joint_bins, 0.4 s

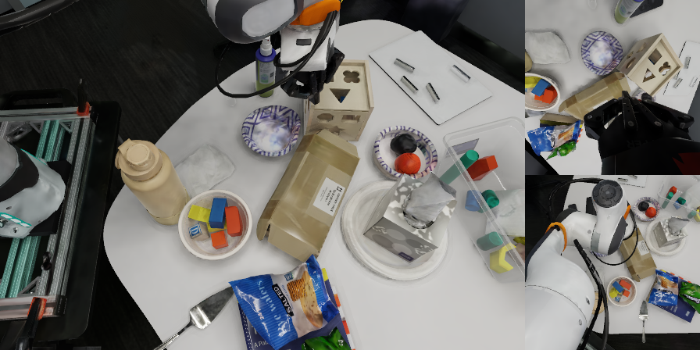R joints -23 16 33 -121 -16 145 79, 612 103 216, 18 2 -98, 84 52 17, 0. Camera 479 -322 739, 3 45 -89, 100 -7 0

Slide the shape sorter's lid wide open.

151 154 123 169 118 99 142 0
